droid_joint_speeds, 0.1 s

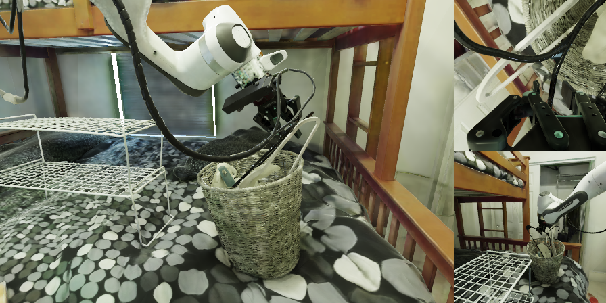R joints -6 22 10 -95 -39 139 12, 768 -20 348, 44 -33 -83, -16 89 -43, 36. Camera 219 -467 524, 58 76 -30, 79 -61 -1

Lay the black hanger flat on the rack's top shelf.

[0.01, 0.00, -0.02, 0.00, 0.01, 0.00, -0.01, 0.60]
